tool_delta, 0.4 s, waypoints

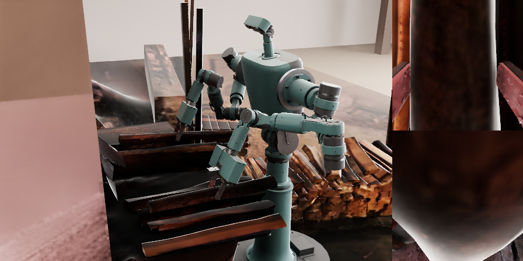R -82 675 1784, -39 90 -21, 18 -15 -97, 77. L 61 718 1363, -39 91 -15, -39 -1 92, 56. Camera 823, 0 34 94, 100 0 0

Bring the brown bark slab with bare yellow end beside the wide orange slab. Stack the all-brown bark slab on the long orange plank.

R531550492495501491459 L511457504501500498459
